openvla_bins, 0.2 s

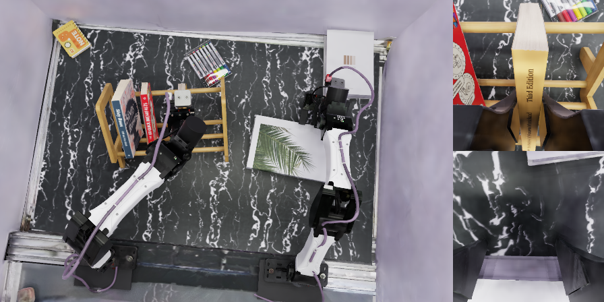R 305 -106 1236, 8 -30 95, 98 18 -2, 87. L -125 -97 1103, -5 -69 72, 100 -5 2, 19. Camera 1231, 0 -13 -99

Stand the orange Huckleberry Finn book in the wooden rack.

128 129 129 128 128 128 241 128 128 129 128 128 128 0
